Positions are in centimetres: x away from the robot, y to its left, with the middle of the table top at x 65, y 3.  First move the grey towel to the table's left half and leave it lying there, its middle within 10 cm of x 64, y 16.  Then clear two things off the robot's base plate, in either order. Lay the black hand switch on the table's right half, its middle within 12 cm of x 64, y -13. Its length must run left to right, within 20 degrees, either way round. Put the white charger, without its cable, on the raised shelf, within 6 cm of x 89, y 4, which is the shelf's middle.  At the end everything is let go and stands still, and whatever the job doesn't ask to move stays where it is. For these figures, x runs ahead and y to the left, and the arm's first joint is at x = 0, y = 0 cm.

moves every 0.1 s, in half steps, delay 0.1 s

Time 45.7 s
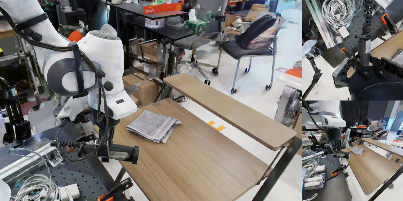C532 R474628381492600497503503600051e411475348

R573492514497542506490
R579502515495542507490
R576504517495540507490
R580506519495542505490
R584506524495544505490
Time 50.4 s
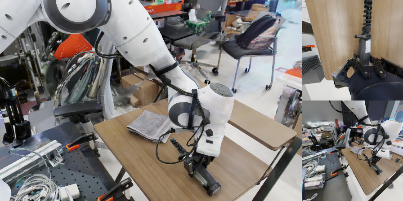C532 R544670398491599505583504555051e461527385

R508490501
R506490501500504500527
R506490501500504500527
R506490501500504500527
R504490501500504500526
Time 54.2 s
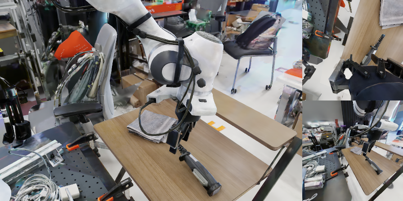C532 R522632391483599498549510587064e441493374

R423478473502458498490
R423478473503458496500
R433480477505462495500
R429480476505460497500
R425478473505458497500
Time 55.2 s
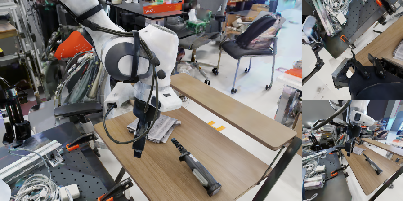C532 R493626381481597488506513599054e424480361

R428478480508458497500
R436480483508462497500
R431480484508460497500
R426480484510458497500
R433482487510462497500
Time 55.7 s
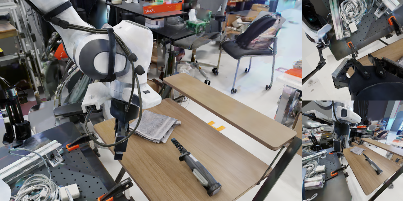C532 R479623375482597483483514598054e414476351

R427486486510462499500
R423486485510458499500
R431490486510462501500
R429498486510466501500
R433502485508470501500
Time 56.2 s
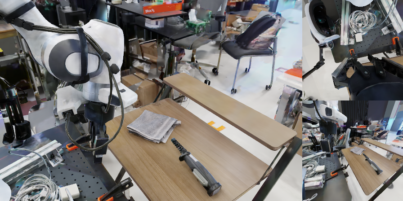C532 R465622370485597480462513591054e403474340

R440506484508474501500
R447508487508476499500
R467504493508482499500
R480510497508488499500
R492514501508492497500
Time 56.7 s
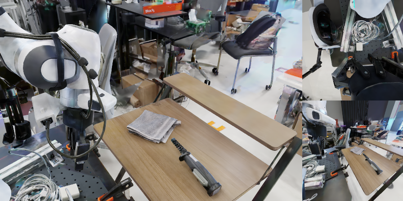C532 R453624366486597478450512586054e395475333

R498518502508494497500
R501520504508494497500
R503520505508496499500
R503520505506496499500
R506522503506496499500
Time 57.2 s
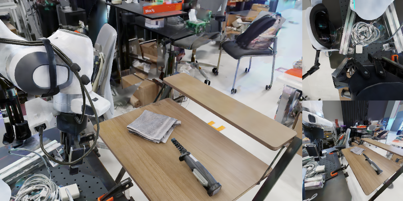C532 R450626365486597479449511585054e394475332

R506522503506496499500
R510516503506498499500
R512512504
R515508508
R515508510506498499500
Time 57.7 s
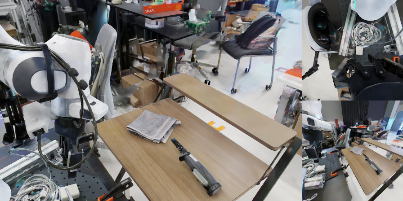C532 R449628364486597479448511585054e395475333

R512506514
R512506514
R511506510
R509504505
R508502501
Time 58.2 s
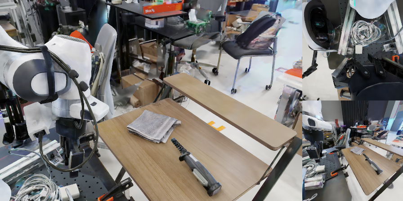C532 R450629365487597482448509585054e396475333

R508500501
R506498499
R504498501
hold
hold
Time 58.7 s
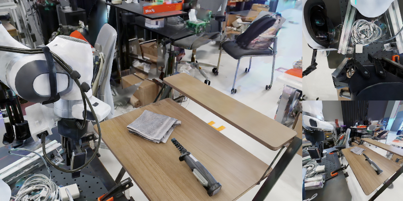C532 R451629365487597482447509584054e398475333

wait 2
R494518497
R493534493500504500500
R491556489
R490566486496506497500
R486566486496506497500
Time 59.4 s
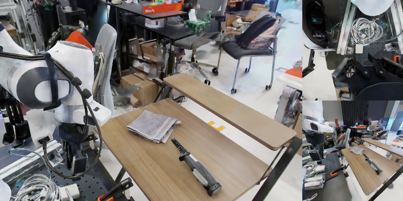C532 R451633365487598483447507584054e403475336

R486560486494506497500
R488550488496504499500
R491542491496504497500
R493534493
R495528495
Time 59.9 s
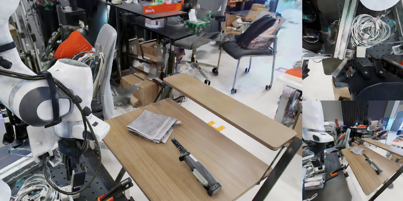C532 R449643363487598482447509584054e414476347

R494518497498506500500
R494518499498506500500
R496518501
R496520501
R496516501
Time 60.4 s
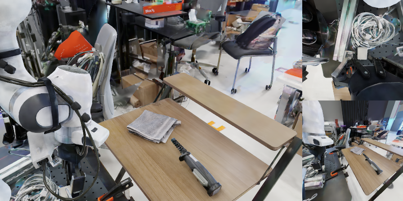C532 R449646361487597481448510585054e419477354

R495510503
R497506506500502500460
R497502508502502500460
R497502508502502500460
R495502507502502500460
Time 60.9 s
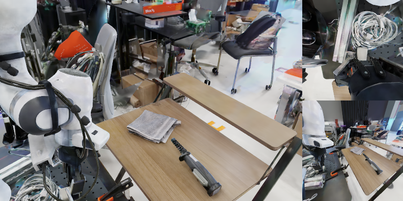C532 R449647361487597481449510585039e420478357

R495502507502500500462
R495502507502500498462
R495502505502500498462
R495502505
R494502503
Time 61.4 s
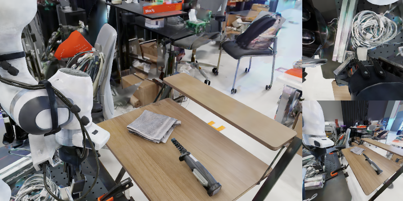C532 R449647361487597481449510585038e420478357

R494502503
R494502501
R494502501
R494502501
R494502501
R494502501
R492502501
R492502501
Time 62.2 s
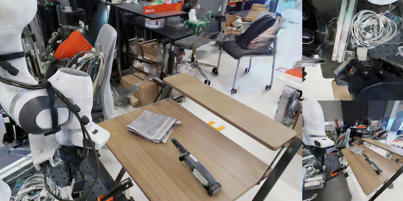C532 R449647362487597481448510585038e420478357

R492502499
R492502499
R492502499
R492502499
R495480503
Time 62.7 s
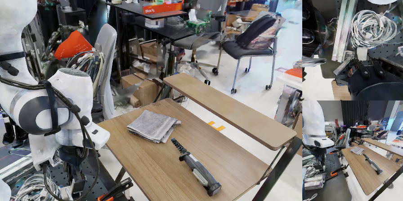C532 R449647362487597482448509585038e420478356

R499458508
R506422517
R515390524
R536370545502506498490
R552362564507506495490
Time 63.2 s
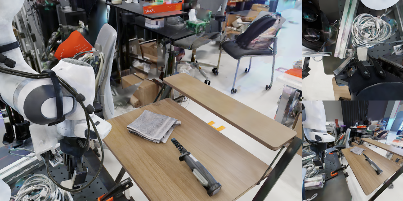C532 R451640364487597480447510584038e414476347

R559388573507506493490
R558420575507504495490
R557448568505504497490
R540470544
R545484541498500500490
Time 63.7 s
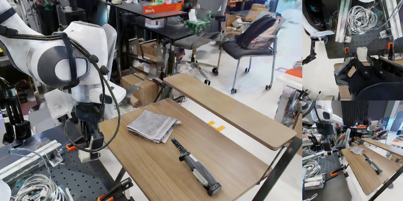C532 R463624377492599487449507586038e403475334

R553490544498500500490
R565492553500500498490
R554496544
R560498547501498496490
R564500549503498496490
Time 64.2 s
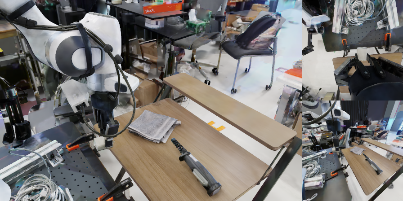C532 R472621386494599489449507586038e408475341

R573498559503498494490
R560498547
R562500549501498496490
R565500553503500496490
R574498561505500495490
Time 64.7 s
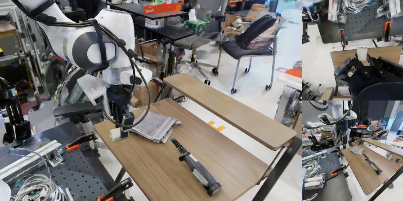C532 R482621396498600491449506586038e413476352

R562498547
R564498549503498496490
R565498553503498496490
R574496563505498495490
R562498549
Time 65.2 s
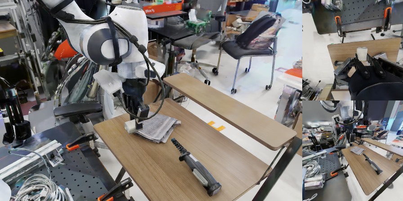C532 R493620406501600495448505585038e417478362

R564498549503500494490
R570498552505500495490
R577494559505500495490
R564496545505500497490
R568496548505500497490
